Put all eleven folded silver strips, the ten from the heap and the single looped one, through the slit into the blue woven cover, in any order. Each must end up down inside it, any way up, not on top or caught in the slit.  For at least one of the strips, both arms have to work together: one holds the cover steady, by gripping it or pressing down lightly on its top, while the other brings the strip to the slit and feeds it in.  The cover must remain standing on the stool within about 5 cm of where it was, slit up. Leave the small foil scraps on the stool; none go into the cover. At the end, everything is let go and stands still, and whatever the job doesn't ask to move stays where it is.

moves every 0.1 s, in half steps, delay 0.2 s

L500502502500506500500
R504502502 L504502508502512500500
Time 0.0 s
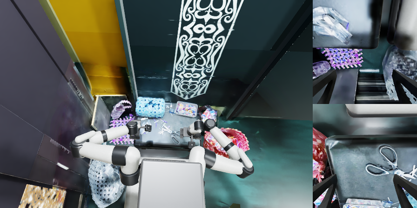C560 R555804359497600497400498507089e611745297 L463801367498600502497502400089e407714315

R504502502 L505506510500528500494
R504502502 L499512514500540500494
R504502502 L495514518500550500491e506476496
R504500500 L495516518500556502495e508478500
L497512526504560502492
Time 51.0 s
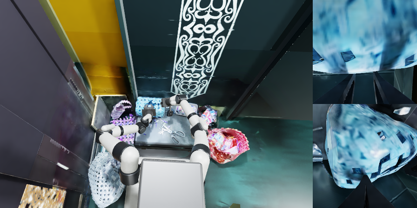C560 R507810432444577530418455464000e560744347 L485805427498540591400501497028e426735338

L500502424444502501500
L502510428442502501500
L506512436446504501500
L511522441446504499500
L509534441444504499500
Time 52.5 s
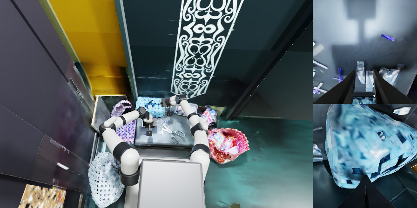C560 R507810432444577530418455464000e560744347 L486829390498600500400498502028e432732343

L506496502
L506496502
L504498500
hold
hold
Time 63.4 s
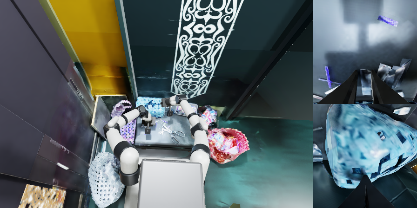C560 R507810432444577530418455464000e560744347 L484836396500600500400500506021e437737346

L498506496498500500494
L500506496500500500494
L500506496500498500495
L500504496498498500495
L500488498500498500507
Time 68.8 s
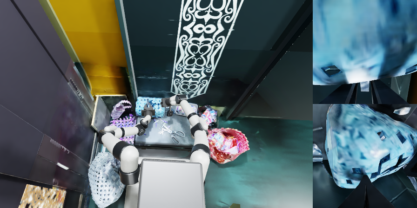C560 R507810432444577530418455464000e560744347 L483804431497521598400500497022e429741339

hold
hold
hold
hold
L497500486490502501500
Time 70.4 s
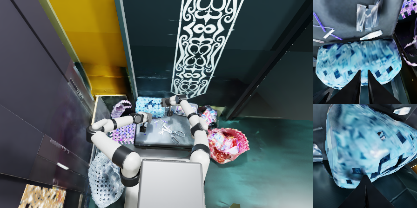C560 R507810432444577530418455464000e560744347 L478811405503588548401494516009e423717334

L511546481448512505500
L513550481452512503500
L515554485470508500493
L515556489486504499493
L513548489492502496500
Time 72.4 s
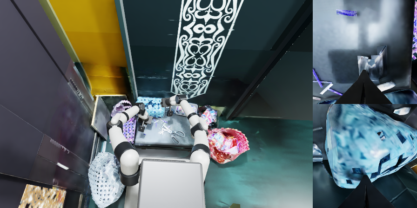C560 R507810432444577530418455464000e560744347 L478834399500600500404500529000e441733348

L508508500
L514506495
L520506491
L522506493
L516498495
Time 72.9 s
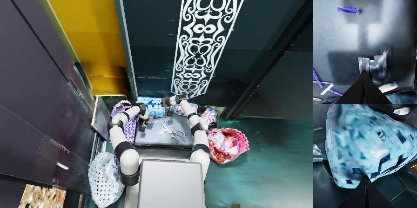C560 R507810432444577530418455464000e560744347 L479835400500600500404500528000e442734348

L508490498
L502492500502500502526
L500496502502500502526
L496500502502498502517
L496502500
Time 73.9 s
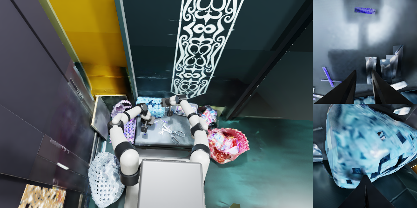C560 R507810432444577530418455464000e560744347 L483834398501600500404501528025e442733348

L500512500
L498514500
L502512500500500498495
L504506502500500498495
L502504500500500500494
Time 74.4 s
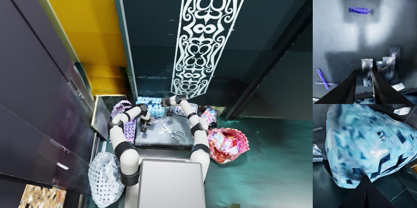C560 R507810432444577530418455464000e560744347 L482835399500600501404499528024e442734348

L504504498498500500494
L504504500500500498494
L504504498498500498494
L502504498498500500495
L502506496498500500495
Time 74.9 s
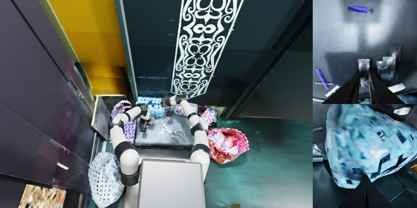C560 R507810432444577530418455464000e560744347 L482836399500600501404499528014e443734348

L504506496500500500495
L504506496500500498495
L504488498500500498507
L504472498
L502446500
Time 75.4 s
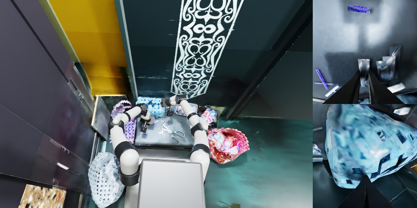C560 R507810432444577530418455464000e560744347 L482836399499600501404499528014e443734348

L492428504
L492438504
L494458500
L494482496
L494494492
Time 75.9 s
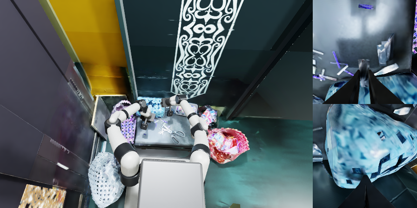C560 R507810432444577530418455464000e560744347 L483823400502600502404501528014e440726348

L496500494
L498500494
L498500494
L498500496
L498500496
hold
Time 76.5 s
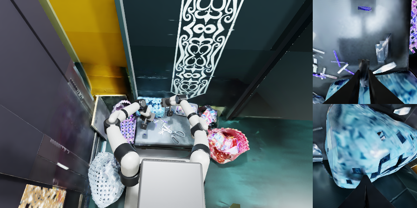C560 R507810432444577530418455464000e560744347 L483822399501600501404501528014e439725347

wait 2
L500492504506498500500
L500484508512498499500
L500464528528494496500
L498448542538490496500
L495440548544488495500
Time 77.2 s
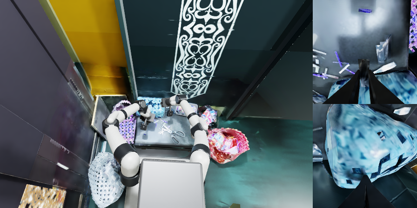C560 R507810432444577530418455464000e560744347 L484820399502600506404500528014e437723346

L491440553546488495500
L491446549546488495500
L493450550548488495500
L497458548546490495500
L497462546546490495500
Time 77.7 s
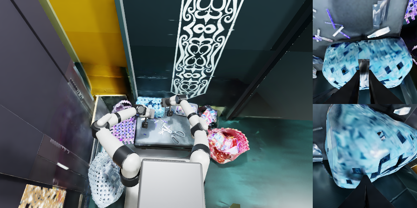C560 R507810432444577530418455464000e560744347 L484807410504590543402496518014e427716339

L499468548546490493500
L499478544544490493500
L498486542544490493500
L502488542546490493500
L504494542544490493500
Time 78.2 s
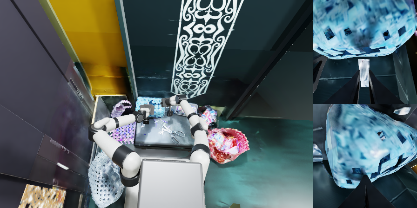C560 R507810432444577530418455464000e560744347 L483798422502565576400495507014e423718336

L506500542540492494500
L506506532534494494500
L505510524528494494500
L506528508516498497500
L506544498
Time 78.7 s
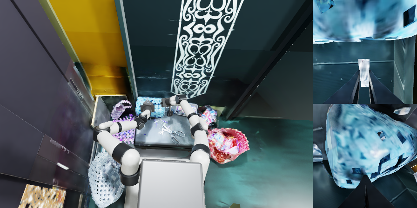C560 R507810432444577530418455464000e560744347 L482796432497535594400499498014e426729338

L504540492
L506530492
L508510498
L506498502
L504494504
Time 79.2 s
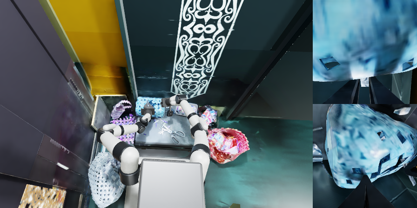C560 R507810432444577530418455464000e560744347 L482805431497532595400500497014e428737339

L504494504
L504494504
L502494504
L502496502
hold
hold
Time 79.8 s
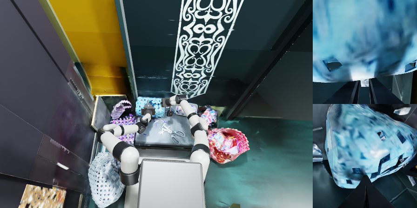C560 R507810432444577530418455464000e560744347 L483805431497531595400500497014e428737339

hold
L500498500500500500514
L500500500500500500513
L500500500500500500508
hold
hold
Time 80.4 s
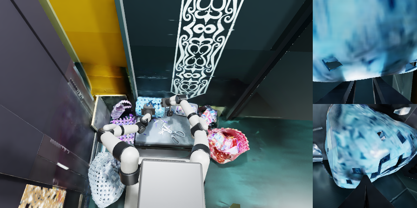C560 R507810432444577530418455464000e560744347 L483805431497531595400500497025e428737339

hold
hold
hold
L497498486490500501500
L492496472480500501500
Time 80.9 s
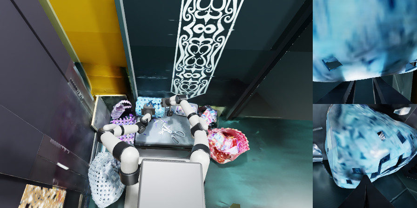C560 R507810432444577530418455464000e560744347 L483805431497531595400500497025e428736339

L487494449464504502505
L474494435454504503505
L472498429448506503506
L472504433444506505500
L476512439442506503506
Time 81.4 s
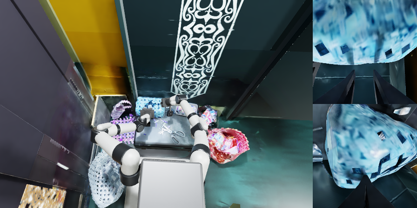C560 R507810432444577530418455464000e560744347 L481805420499556583400499500029e423726336

L481512449444504501505
L484522457444506501506
L482534461444506503500
L488542471444506501506
L500548472444506499500
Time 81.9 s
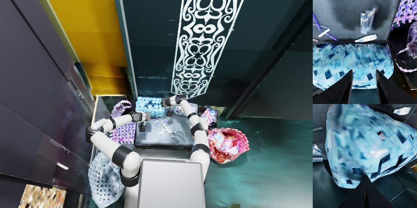C560 R507810432444577530418455464000e560744347 L474811405499590543400497505037e422717334

L503548480452504499505
L507552480456506499500
L511552485472504498500
L513552489488502497500
L509544489
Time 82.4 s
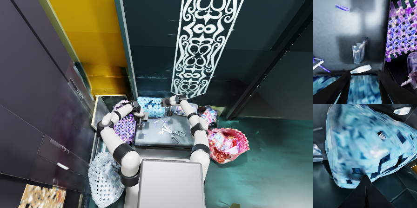C560 R507810432444577530418455464000e560744347 L471823401498600504400498510043e432724343

L504532494
L504514498
L506502502
L506498502
L504498502
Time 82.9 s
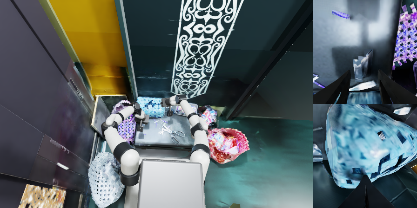C560 R507810432444577530418455464000e560744347 L472831399498600500401498511043e435730345

hold
hold
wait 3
L500510498
L500522500
L502526498
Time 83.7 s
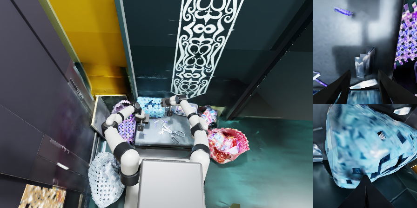C560 R507810432444577530418455464000e560744347 L472831400499600500401499510043e435731346

L504522496
L504516500
L500512502
L500508500500500500495
L500506498500500500495
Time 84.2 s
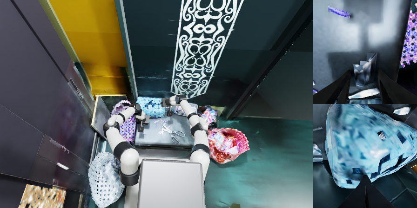C560 R507810432444577530418455464000e560744347 L472835399499600500401499511043e437734346

L500506498500500500494
L498506498500500500494
L498506498500500500494
L498506496500498500494
L500504496500498500494
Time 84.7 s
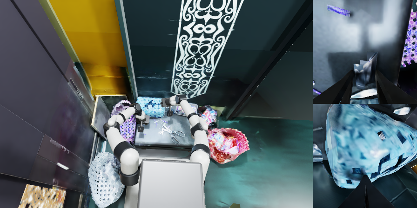C560 R507810432444577530418455464000e560744347 L473836400500600500401500512034e437734346

L500504498500498500494
L500504500500500500494
L502504498500500500494
L502504496500500500494
L504502498500500500494
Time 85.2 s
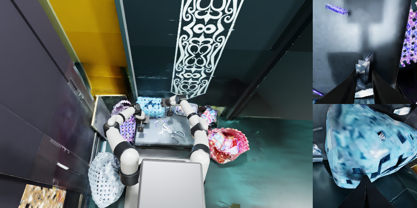C560 R507810432444577530418455464000e560744347 L472836400500600500401500511023e437734346

L502502500500500500494
L502502500500500500494
L504502498500500500494
L504502498500500500495
L504502498500500498495
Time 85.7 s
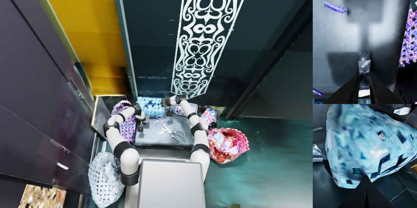C560 R507810432444577530418455464000e560744347 L472836400499600500401499511015e437734346

L504502498500500498495
L502486496500500500507
L502472496
L496444498
L488422509
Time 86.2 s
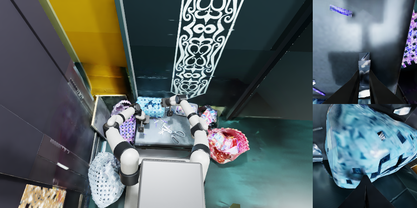C560 R507810432444577530418455464000e560744347 L474835399501600499401501511014e436733346

L485430513
L488452507
L492476498
L494490496
L492494496
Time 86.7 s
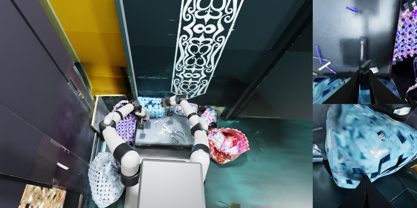C560 R507810432444577530418455464000e560744347 L474822400501600501400501510014e434725345

L494494496
L494494498
L496494500
L496496502
hold
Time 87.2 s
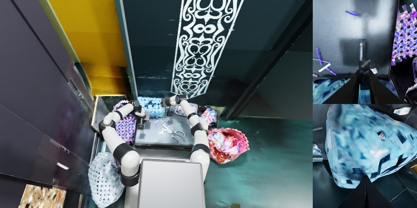C560 R507810432444577530418455464000e560744347 L474822399501600500401501511014e433725344

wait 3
L500492506506500500490
L503484510512498499490
L507466524526496499490
L508452536536496498490
L507444544544496499490
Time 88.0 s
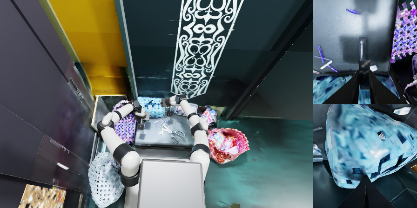C560 R507810432444577530418455464000e560744347 L474820400501600506401501510014e431723343

L505444548546494499490
L507450544546494497490
L507454544546494499490
L508462542544494499490
L512466543544496497490
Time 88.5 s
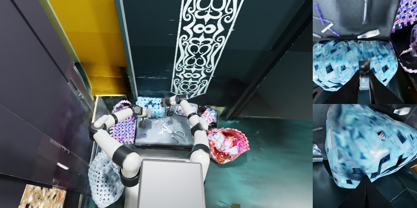C560 R507810432444577530418455464000e560744347 L477807411501590543400499506014e424716336

L512472543544496497490
L510480539544494497490
L514488535544496497490
L518490537544496497490
L522498537542496496490
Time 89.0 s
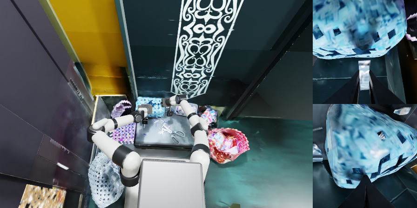C560 R507810432444577530418455464000e560744347 L478798422499565576400497501014e422718335

L520502539540496496490
L514510529532498498490
L515512521528498498490
L512526507516498497490
L512544495
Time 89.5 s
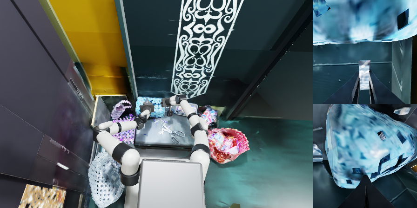C560 R507810432444577530418455464000e560744347 L481797432497535593400499497014e425729338

L508542492
L506530492
L508514496
L506502498
L504498500
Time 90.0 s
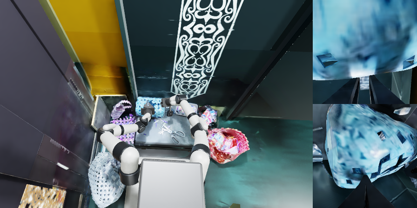C560 R507810432444577530418455464000e560744347 L482805431496532595400500496014e428737339

L504498500
L504498500
L504498500
hold
hold
hold
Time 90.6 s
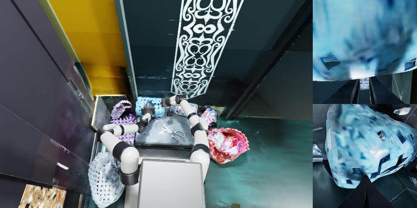C560 R507810432444577530418455464000e560744347 L483805431496532595400500496014e428737339

L500500500502500500514
L500500500502500500513
L500502500500500500511
hold
hold
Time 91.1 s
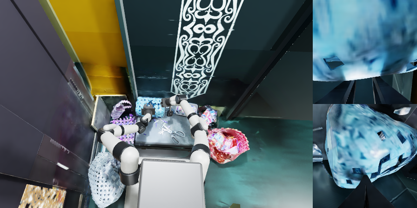C560 R507810432444577530418455464000e560744347 L483805431497531595400501496025e428737339

hold
hold
hold
L497498486490502501500
L494496470482502501500
L491490448466504502500
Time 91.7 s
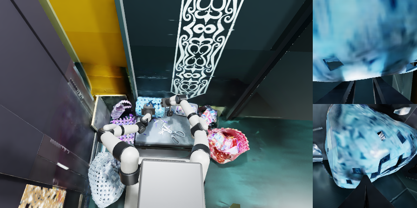C560 R507810432444577530418455464000e560744347 L483805431497532595400501496025e428736339

L480490437454504503500
L478492431448506503500
L478500433446506503500
L482508439446504501500
L487510445446504501500
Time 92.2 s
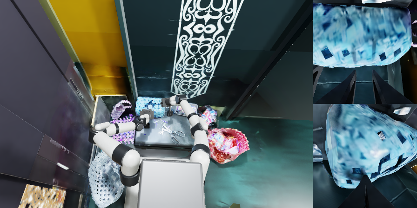C560 R507810432444577530418455464000e560744347 L480807415499565576400498500025e422723335

L491518454446506499500
L488528461446506499500
L488540469446504501500
L502546468444506499500
L507546478452506499500
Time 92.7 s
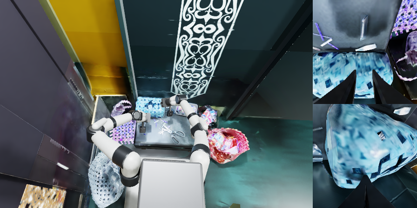C560 R507810432444577530418455464000e560744347 L475814401499594534400497505025e422717335

L507548482460506498500
L509550487476504499500
L512550491490502499500
L510540491
L506530498
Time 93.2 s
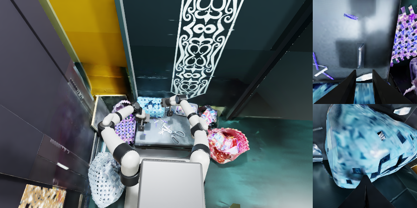C560 R507810432444577530418455464000e560744347 L474826397498600502400498508025e432726343

L502512502
L504500504
L506496504
L506496504
L506496504
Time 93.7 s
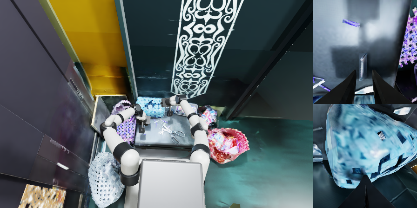C560 R507810432444577530418455464000e560744347 L474831396498600500400498509025e434730344

L504496504
hold
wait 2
L500510502
L500522502
L500526498
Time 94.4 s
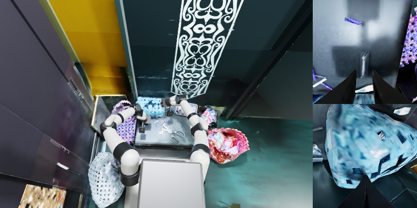C560 R507810432444577530418455464000e560744347 L475831397499600501400499509025e434730344

L500524496
L500516498
L500514500
L500510500498500498495
L500506498498500500495
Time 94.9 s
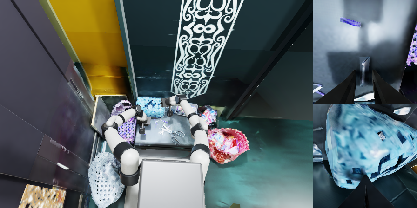C560 R507810432444577530418455464000e560744347 L475835397499600501400499510025e435733345

L500500500
L500500500
hold
L502502496
L502500496
